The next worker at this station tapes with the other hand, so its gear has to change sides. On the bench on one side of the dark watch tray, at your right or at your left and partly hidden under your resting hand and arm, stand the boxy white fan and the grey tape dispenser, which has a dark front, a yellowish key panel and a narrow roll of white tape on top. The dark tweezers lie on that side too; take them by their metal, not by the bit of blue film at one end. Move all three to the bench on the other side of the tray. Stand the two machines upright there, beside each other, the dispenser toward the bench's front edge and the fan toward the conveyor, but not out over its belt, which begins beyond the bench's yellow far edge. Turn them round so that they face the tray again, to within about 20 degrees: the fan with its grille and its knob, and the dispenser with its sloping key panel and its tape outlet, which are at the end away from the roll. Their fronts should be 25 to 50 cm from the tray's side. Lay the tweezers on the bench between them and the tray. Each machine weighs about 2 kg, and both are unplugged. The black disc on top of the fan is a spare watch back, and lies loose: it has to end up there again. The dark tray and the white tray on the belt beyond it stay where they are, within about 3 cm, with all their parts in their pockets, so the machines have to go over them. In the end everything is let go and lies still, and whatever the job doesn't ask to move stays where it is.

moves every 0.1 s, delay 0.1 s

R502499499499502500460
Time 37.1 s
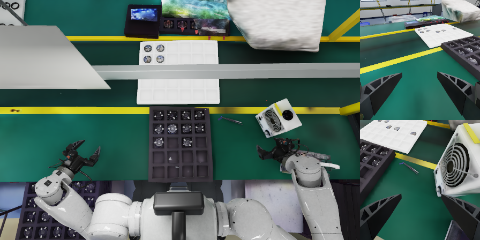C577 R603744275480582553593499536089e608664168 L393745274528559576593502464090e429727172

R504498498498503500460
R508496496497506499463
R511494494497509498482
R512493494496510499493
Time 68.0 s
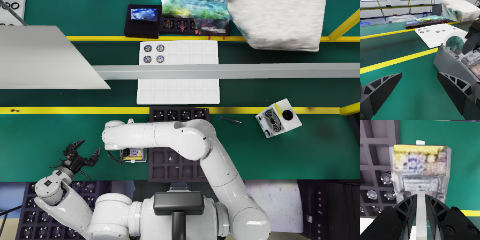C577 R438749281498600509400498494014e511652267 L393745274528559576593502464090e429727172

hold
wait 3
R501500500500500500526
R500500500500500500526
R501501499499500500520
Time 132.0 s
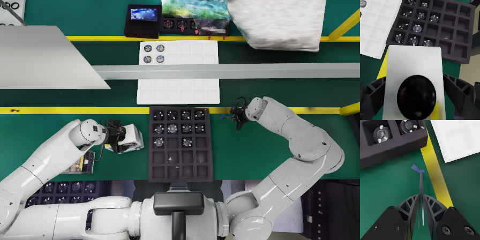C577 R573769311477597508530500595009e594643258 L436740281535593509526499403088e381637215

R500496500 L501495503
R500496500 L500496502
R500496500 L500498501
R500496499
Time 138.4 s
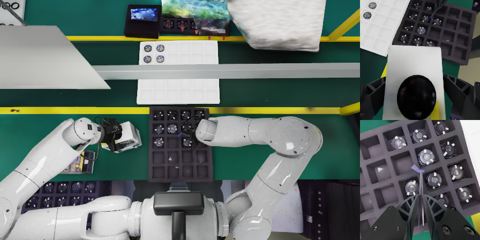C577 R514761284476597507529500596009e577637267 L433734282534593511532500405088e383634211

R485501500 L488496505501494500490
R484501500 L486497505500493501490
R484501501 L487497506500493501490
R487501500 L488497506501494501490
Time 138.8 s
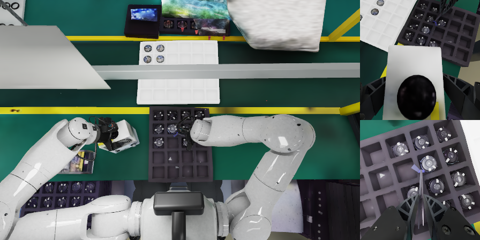C577 R509761284476597507529500596009e573638269 L429732283533593514540499408088e383632209

R486501500501499501491 L488498506501494501490
R485501500 L487499506500494500490
R484500499e485499505 L486500506500493500490
R484500500e484499505 L485499506501493501490
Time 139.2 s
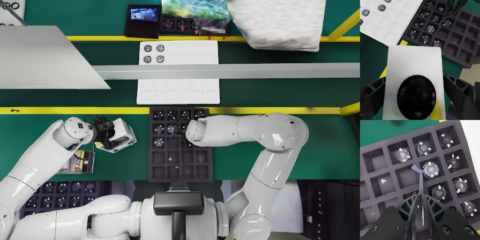C577 R503761284476597507528500596009e569638271 L425732285532593516547499412088e384632207

R484500501 L486499506501493501490
R483500501 L486499506500493501490
R488501499 L489499505500495501490
R488501499 L489499505501495501490
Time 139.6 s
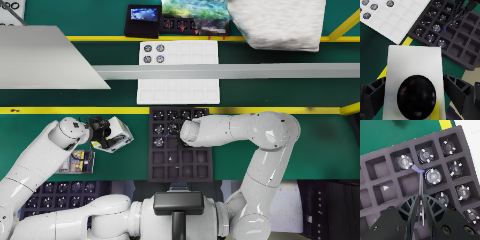C577 R498761284475597508528500596009e564639272 L421732286530593519554499416088e384631206

R486501499 L488499505501494500490
R484501499 L485499506501493501490
R484501499 L484499506500493501490
R484501499 L485499506500493501490
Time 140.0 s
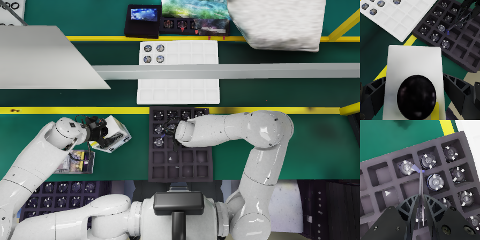C577 R493761283476597508528500596009e560640273 L417732287529593521560500420088e384631205

R483500499 L485499506500493501490
R488500499 L489499505501495501490
R488501499 L488499505501495501490e498504496
R486501498 L487499505501494500490e498504496
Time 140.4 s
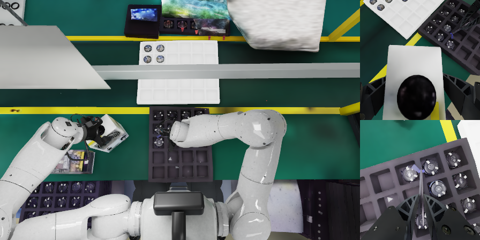C577 R488761283476597508528499596009e556640274 L413732288527593523566500425088e384631205

R484501498 L486499506501493500490
R484501498e483499501 L486498507501493501490
R484501498e482498500 L486499506500493501490
R483500499 L485499506500493501490
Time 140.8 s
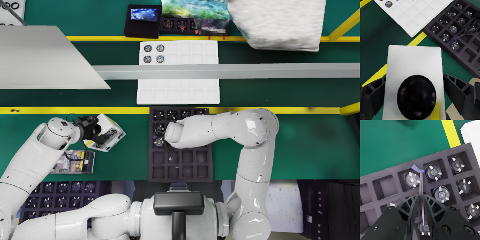C577 R482761282476597507528500596009e551641275 L409732289525593526572500431088e384632204

R487499500 L489499505501495501490
R488500499 L489499505501495501490
R487501498500499500491 L488499505500494500490
R484501498 L485499505500493500490
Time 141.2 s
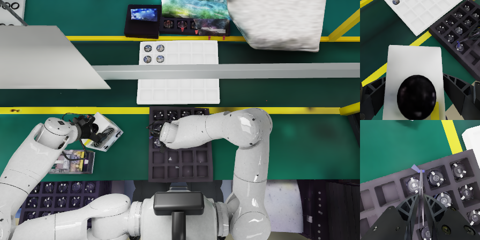C577 R477761281476597508527499596009e546641275 L405732291523593527578499437088e383633203

R483501498 L484499506501493501490
R483501498e482499498 L485499506501493501490
R483500497e481497497 L485498506501493501490
R488500500 L489498505500495501490
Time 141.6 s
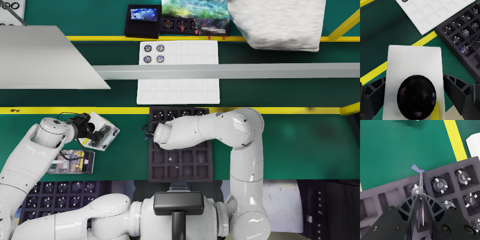C577 R471761280476597507527500596009e541642275 L401733292521593529583499444088e383633203

R488500500 L488498505500495501490
R486500499 L488498506501494501490
R483500497 L486499506501493501490
R483500498 L484499505500493501490
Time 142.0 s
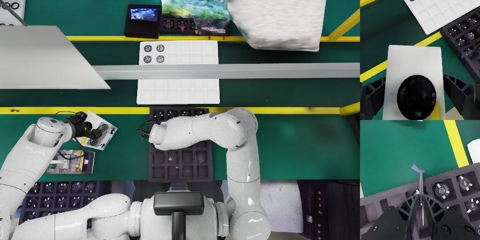C577 R467761280476597508527499596009e537642274 L398732293518594530587499450088e383634203

R483501497 L485499505500493501490
R483501497e485501497 L485498506501493501490
R488501498e489500498 L488498505501496501490
R488500499 L488498505501496501490
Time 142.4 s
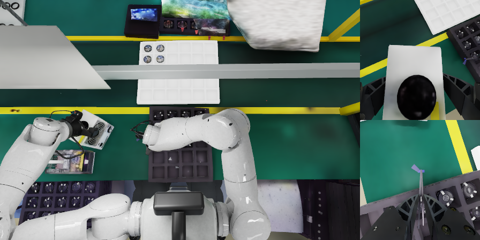C577 R461761279476597507527500596009e532643274 L393733294515594532591499458088e382634203

R486499499500500501491 L486498505501494501490
R483500497 L485499505500493501490
R483501497 L484498506500493501490
R483501497 L485498506501493501490
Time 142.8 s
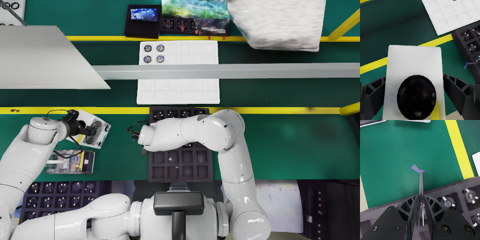C577 R456761279475597507527500596009e529644273 L389733295513594532594499465088e382635203

R483501497 L485497507501493501490
R488500498 L488498504501495501490e502495504
R488501498 L488498505501496501490e503493504
R486502498 L486497505500495501490
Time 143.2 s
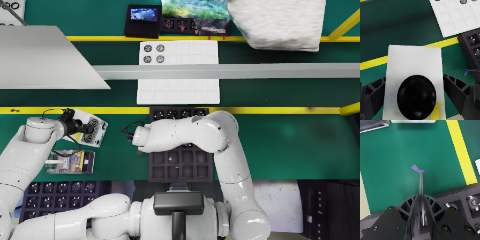C577 R451761278475597507527500596009e525646272 L386733297511593534596499473088e382635203

R483502497 L483498505500493502490
R483502497500499501491 L483497506501493502490
R484502497 L486497506501494501490
R485504496 L486498506500494501490
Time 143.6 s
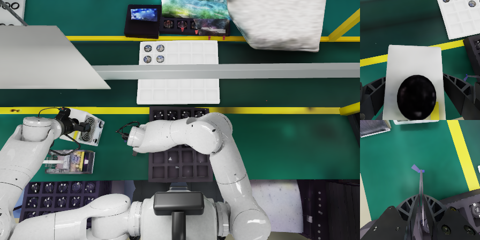C577 R445762277475596507526499597009e521648271 L381733298508594534598499481088e382635204

R485507496 L484498506500493501490e503495507
R486508497e491515500 L484497506501493501490e504492507
R489510498e493515500 L484498505500494502490
R490512498 L483500504500494503490
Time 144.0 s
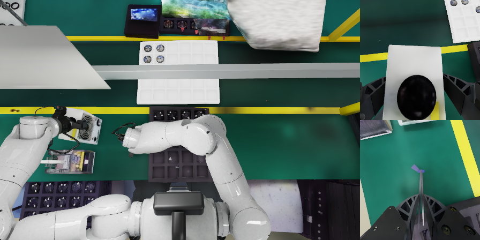C577 R440764277475596507526500597009e517652271 L378733299505594535599498490088e382635206

R493511498 L486500505501495502490
R496511498 L491501505501497501490
R497510499 L491503504500497501490e502497507
R498511499 L490503504500497501490e502496508
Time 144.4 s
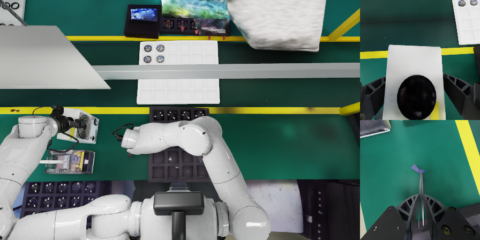C577 R438768276475596507526500597009e515656271 L374735300503594535600499496088e382635207

R498510499 L490502503500497502490
R498508499 L490500503501498502490
R498507499 L493500504
R498506499 L494502503
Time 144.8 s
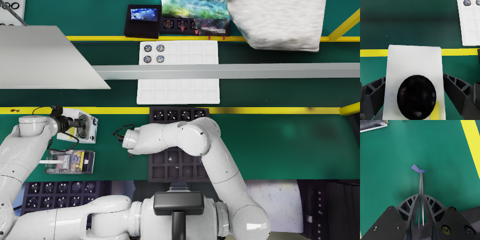C577 R438772276475596507526500597009e514659271 L373736301501594535600499499088e382635209

R498506498 L494503501
R498506499 L494503501
R498506499 L494502501
R498505499 L493501502e502497504
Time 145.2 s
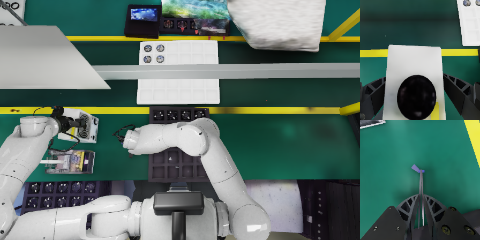C577 R438774276475596507526500597009e514660270 L373738301502594535600498499088e381636209

R498504498 L493501501e502496505
R498504499 L494500501
R498504499 L495499503500499502490
R498504499 L495499503
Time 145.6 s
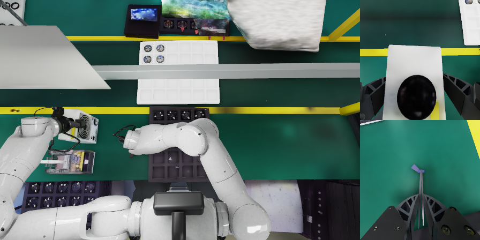C577 R438776276475596507526500597009e513661270 L372740300501594535600499499088e382636210

R498504499 L495499503
R498504499 L495499502
R498504499 L495499503
R498504498 L495499503
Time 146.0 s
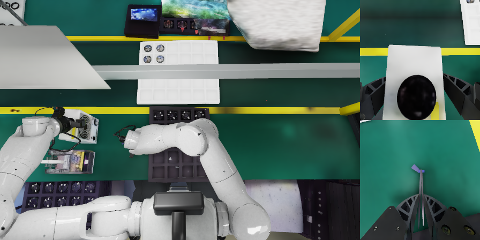C577 R438777276475596507526500597009e513662270 L372740300501594534600499500088e381636211

R498503499 L495500503
R498503499 L494500503
R498504499 L494501503
R498503498 L494501502
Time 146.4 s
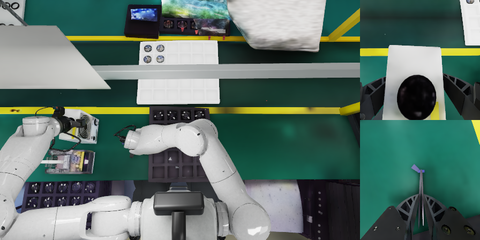C577 R438778276475596507526500597009e513663270 L372741301501594535600499500088e381637211

R498502499 L494501501
R498501499 L494501500
R498501499 L494501500
R498501499 L494501500
R498501499 L494501500
R499501499 L494501500
R499500499 L494501500
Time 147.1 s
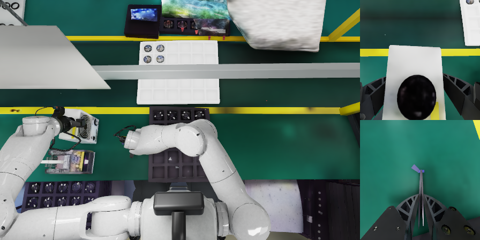C577 R438779276474596507526500597009e513663270 L372741301501594535600499500088e381637211

L494501500
L494501500
L494501500
L494501500
L494501500
L494501500
R500500500500500500525 L494501500500499501514
R500500500500500500525 L494501500
R500500500500500500519 L494502500
L494505496
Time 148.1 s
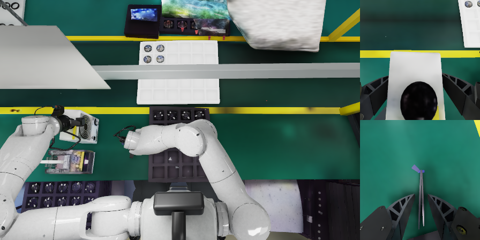C577 R438779276474596507526500597032e513664270 L372740302501593536600499500090e381637211

L494504496
L496504496
L497505496
R500495500 L497499494
R500490500 L496493492
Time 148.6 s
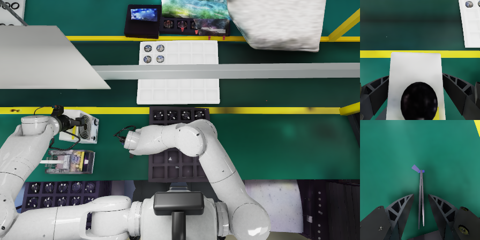C577 R438779276474596507526500597033e513663270 L372739302501593536600499500090e381636211

R501487501 L497489490
R501486502 L498488491
R501486502 L499488491
R501486502 L499488491
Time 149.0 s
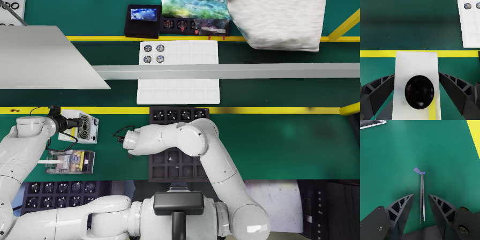C577 R437774275474596507526500597033e513660270 L371734300500593536600500500090e383632209

R502487502 L499489491
R501487501 L499489491
R501487501 L499489491
R501487502 L499488491
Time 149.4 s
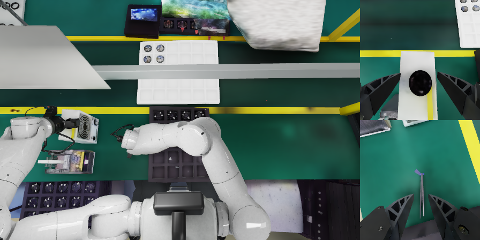C577 R438769275474596507526500597033e515657270 L371729298500593536600500500090e386628206

R501487502 L499488491
R501486502 L503490491
R501486501 L503490490
R501486502 L503490490
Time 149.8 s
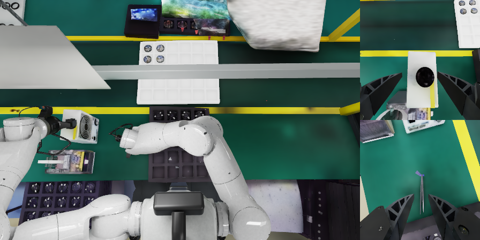C577 R437764275474596507526500597033e516653270 L370723296499593536600501501090e388625204

R501487501 L502490491e511487497
R501487502 L503491491e511487498
R502492501 L501497492
R501497502 L502503494
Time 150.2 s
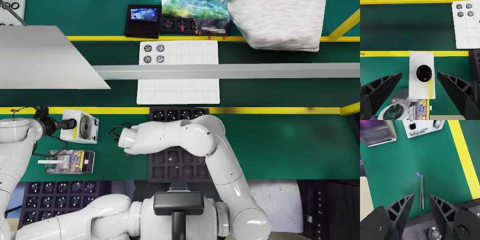C577 R437759276474596507526500597033e517650270 L370717294499593537600501500090e392621202

R501499501 L503505495
L503505495
L503505495
L502503497
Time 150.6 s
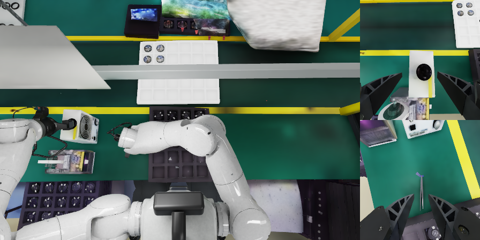C577 R438759276474596507526500597033e517650270 L370718294499593536600501501090e392620202

L501502498
hold
hold
hold
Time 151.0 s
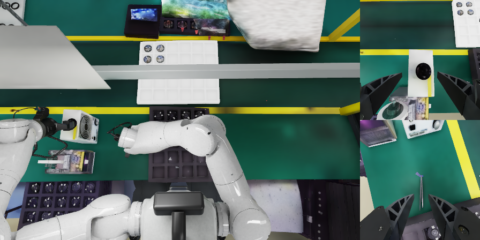C577 R438759276474596507526500597033e517650270 L371718293500593536600500501090e392620202

hold
hold
hold
hold
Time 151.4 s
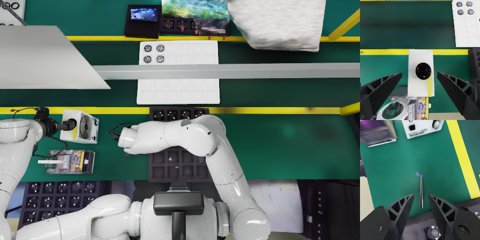C577 R438759276474596507526500597033e517650270 L371718293500594535600500501090e392620202

hold
hold
hold
hold
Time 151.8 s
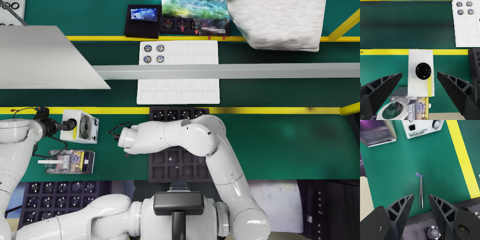C577 R438759276474596507526500597033e517650270 L371718293500594535600500501090e392620202

hold
hold
hold
hold
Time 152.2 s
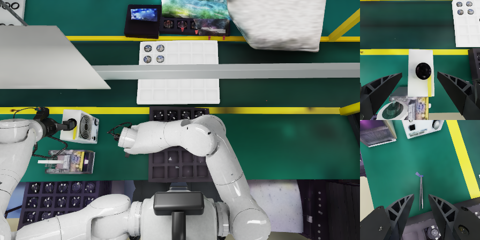C577 R438759276474596507526500597033e517650270 L371718293500594535600500501090e392620202

done
